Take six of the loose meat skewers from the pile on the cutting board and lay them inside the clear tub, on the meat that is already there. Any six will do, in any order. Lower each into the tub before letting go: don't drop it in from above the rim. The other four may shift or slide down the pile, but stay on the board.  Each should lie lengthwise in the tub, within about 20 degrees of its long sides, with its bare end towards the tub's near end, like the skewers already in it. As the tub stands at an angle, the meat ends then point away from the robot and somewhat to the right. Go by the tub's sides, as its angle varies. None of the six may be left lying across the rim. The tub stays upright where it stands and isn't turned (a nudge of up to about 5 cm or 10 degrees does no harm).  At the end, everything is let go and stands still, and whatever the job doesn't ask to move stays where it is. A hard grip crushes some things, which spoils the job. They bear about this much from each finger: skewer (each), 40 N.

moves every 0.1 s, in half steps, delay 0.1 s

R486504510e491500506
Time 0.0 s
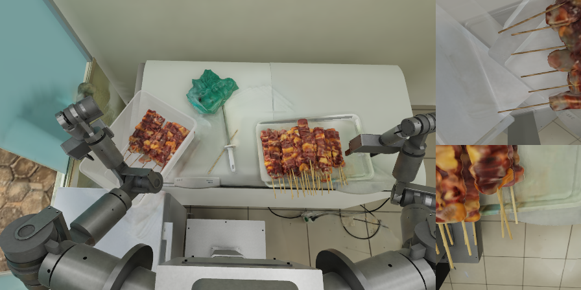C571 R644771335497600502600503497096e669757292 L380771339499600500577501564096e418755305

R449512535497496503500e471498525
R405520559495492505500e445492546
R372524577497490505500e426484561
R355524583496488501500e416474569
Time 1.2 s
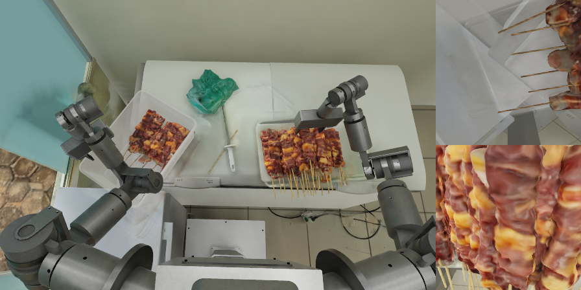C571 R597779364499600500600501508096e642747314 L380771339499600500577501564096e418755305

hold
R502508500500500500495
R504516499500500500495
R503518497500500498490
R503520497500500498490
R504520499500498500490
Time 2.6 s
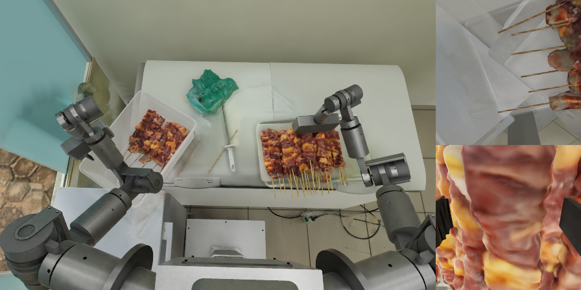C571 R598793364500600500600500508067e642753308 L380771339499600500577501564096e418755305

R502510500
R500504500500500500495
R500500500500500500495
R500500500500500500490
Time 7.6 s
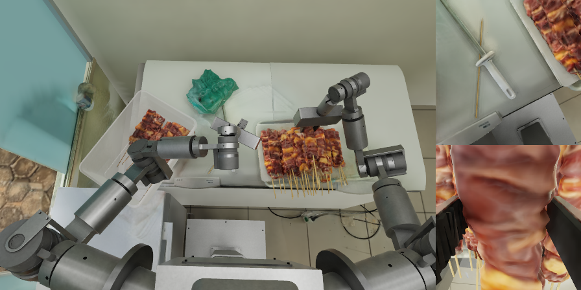C571 R594772363500600500600500509048e635745316 L523754345518594529588498452096e436717321

L507554461490496511500e512480499
L502538473494496508500e510484500
L501520487e506492499
L501506498e504496499
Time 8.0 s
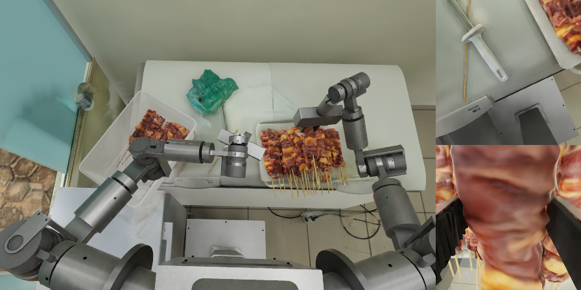C571 R594772363500600500600500509048e635745316 L524763339513596525589500454096e438713321

hold
hold
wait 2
R492500500e494498501
R467502501498508500500e476496504
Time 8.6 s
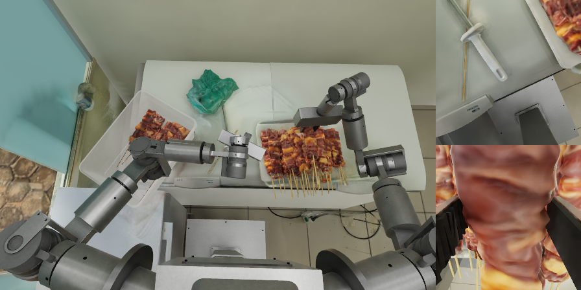C571 R594772363500600500600500509048e634745316 L524763339513596525589500454096e438713321

R434504501499516502500e452490507
R405502500499522502500e436486507
R386502496496526501500e420480509
R374500490498528500500e411476505
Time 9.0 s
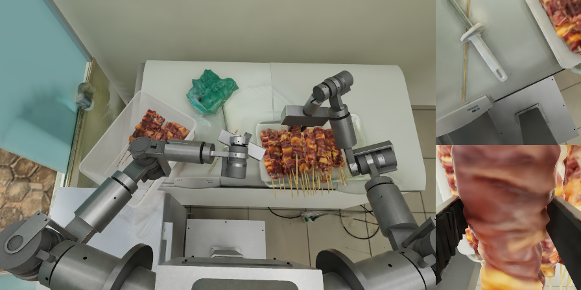C571 R575773363498600498600501491048e621742317 L524763339513596525589500454096e438713321

R369498484500530500500e409476499
R367498478500530500500e408472495
R377496474500528500500e412470492
R393494472501526498500e422472490
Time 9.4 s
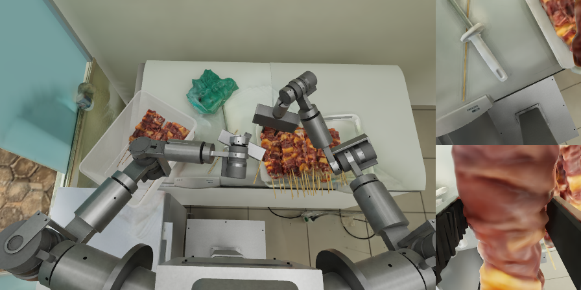C571 R547773359498600498594501467048e603736316 L524763339513596525589500454096e438713321

R409496472501522498500e433474487
R433496479501516498500e452480489
R462498486501508498500e472488494
R486498495e491498496
